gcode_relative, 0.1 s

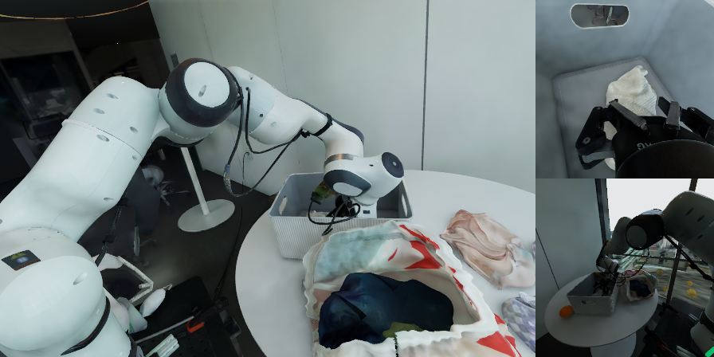R 640 228 37, -10 67 -73, 94 31 16, 87. Camera 188 -392 556, 36 85 -40, 87 -46 -20

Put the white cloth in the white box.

G91 G1 X-0.3 Y0.2 Z-0.1 A0.0 B0.0 C0.0 S88.0
